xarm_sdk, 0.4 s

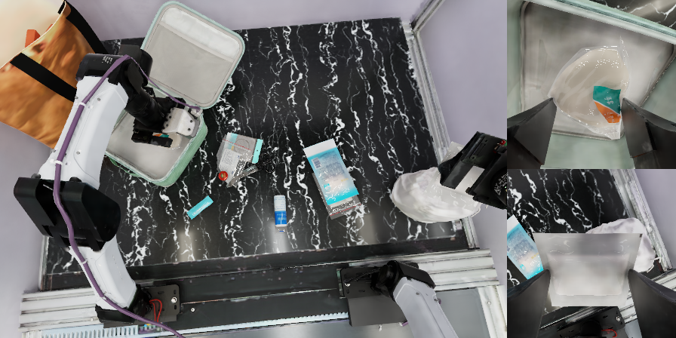R 217 -402 272, 61 -28 -74, -41 -91 1, 85. L 425 221 95, -12 -24 -96, -94 33 3, 69. Camera 146 3 768, 22 -2 -97, -9 -100 0
right.set_servo_cartesian([216.5, -401.8, 271.7, 179.6, -42.3, -23.8])
right.set_gripper_position(834)
left.set_servo_cartesian([425.1, 220.6, 94.9, 178.2, -15.5, -109.1])
left.set_gripper_position(676)

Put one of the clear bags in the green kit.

right.set_servo_cartesian([214.4, -403.6, 271.7, 180.0, -41.7, -23.3])
right.set_gripper_position(771)
left.set_servo_cartesian([431.7, 225.9, 55.8, 179.0, -15.1, -109.3])
left.set_gripper_position(277)
